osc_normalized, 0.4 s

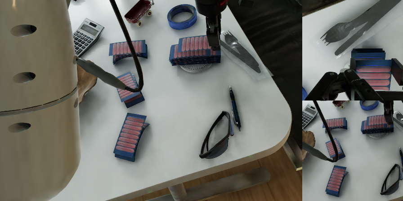R 626 -110 72, -1 -1 -100, -100 -4 1, 56. Camera -17 -219 717, 54 31 -78, 18 -95 -25

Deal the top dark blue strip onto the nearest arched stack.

[-0.006, 0.001, 0.004, 0.000, 0.007, -0.005, -0.01]
